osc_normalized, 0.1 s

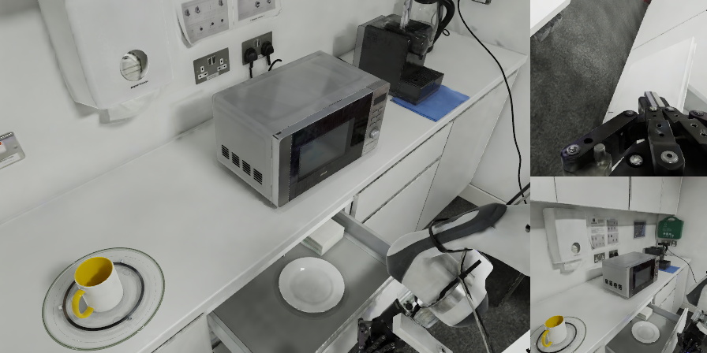R 299 173 -38, 9 66 -75, 68 51 53, 0. Camera 42 561 862, 64 -39 -66, -52 -85 0

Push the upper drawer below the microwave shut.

[0.015, 0.003, -0.090, 0.000, 0.000, 0.000, 1.00]
